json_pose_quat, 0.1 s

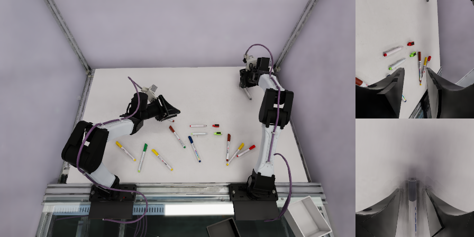R 600 -359 23, 66 20 -72, 27 -96 -1, 38. L 337 32 139, 50 -79 -36, -13 -48 87, 34. Camera -171 6 960, 50 1 -87, 0 -100 -2
{"right": {"position": [0.600, -0.359, 0.023], "rotation": [0.058, -0.920, -0.125, -0.367], "gripper": 0.038}, "left": {"position": [0.337, 0.032, 0.139], "rotation": [0.502, 0.822, 0.078, 0.257], "gripper": 0.034}}

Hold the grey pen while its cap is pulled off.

{"right": {"position": [0.604, -0.358, 0.014], "rotation": [0.060, -0.920, -0.128, -0.365], "gripper": 0.039}, "left": {"rotation": [0.502, 0.822, 0.079, 0.258], "gripper": 0.035}}
